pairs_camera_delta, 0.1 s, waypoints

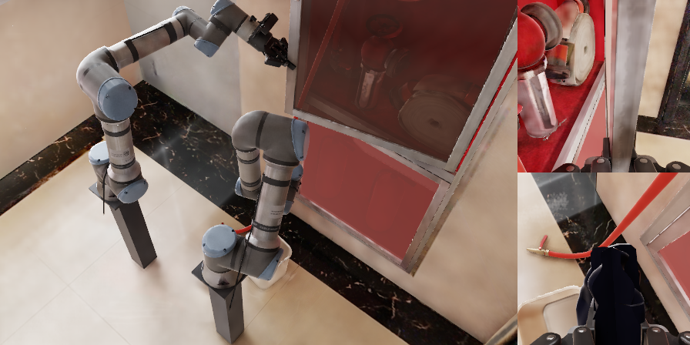R 103 82 2113, -8 29 95, 93 -33 18, 36. L 116 -367 1684, 79 60 13, -45 71 -54, 15. Camera 2253, 0 -61 -79

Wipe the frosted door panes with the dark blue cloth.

R: position x=+32 y=-68 z=-101 rotation rx=+5.3 ry=+2.0 rz=+3.9 grip=-36 | L: position x=+0 y=+0 z=+0 rotation rx=-0.1 ry=-0.3 rz=-0.1 grip=-14
